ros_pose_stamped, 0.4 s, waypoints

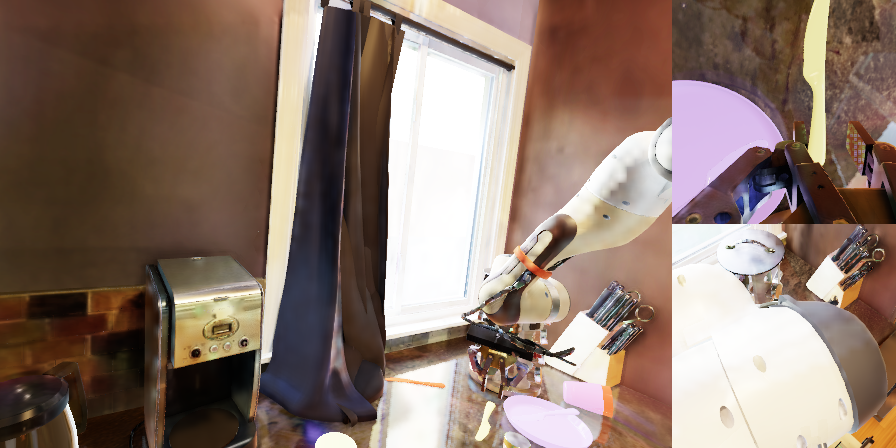R 469 -158 79, 2 -2 -100, 93 36 1, 35. Camera 50 619 538, 84 -54 -10, -54 -84 8
pose: {position: {x: 0.4686, y: -0.1583, z: 0.0794}, orientation: {x: 0.568, y: 0.823, z: -0.001, w: 0.012}}
gripper: {position: 0.0354}

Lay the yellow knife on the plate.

pose: {position: {x: 0.4779, y: -0.1599, z: 0.0703}, orientation: {x: 0.559, y: 0.829, z: -0.001, w: 0.001}}
gripper: {position: 0.0346}
